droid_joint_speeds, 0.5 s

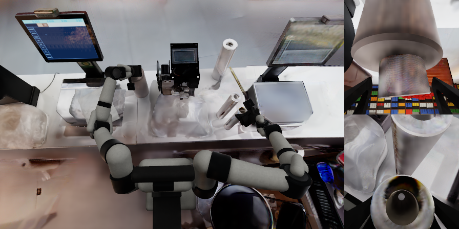R joints -65 101 -88 -101 62 -1 -31, 338 -425 260, 57 34 -75, 51 -86 0, 55. L joints -38 29 -14 -89 -102 -65 -41, 629 209 284, 60 1 -80, -1 100 0, 79. Camera -15 -30 1208, 35 0 -94, -2 -100 -1

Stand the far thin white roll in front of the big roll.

[0.00, 0.00, 0.00, 0.00, 0.00, 0.00, 0.00, 0.56, 0.02, 0.03, 0.02, -0.07, 0.09, -0.01, -0.08, 0.10]
